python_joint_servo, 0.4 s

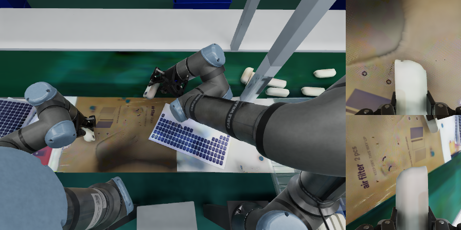R joints -55 -114 -113 -8 122 -119, 529 72 142, 9 71 -70, 24 67 70, 39. L joints -58 -88 -141 -41 90 192, 362 373 40, 1 0 -100, -34 94 0, 39. Camera 88 -10 774, 43 0 -90, 0 -100 0
right.servo_j([-0.963, -1.992, -1.977, -0.144, 2.127, -2.081])
right.gripper.move(0.039)
left.servo_j([-1.010, -1.528, -2.456, -0.722, 1.570, 3.349])
left.gripper.move(0.039)

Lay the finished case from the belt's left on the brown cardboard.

right.servo_j([-0.956, -1.997, -1.968, -0.161, 2.120, -2.076])
right.gripper.move(0.000)
left.servo_j([-1.007, -1.526, -2.461, -0.720, 1.569, 3.350])
left.gripper.move(0.000)
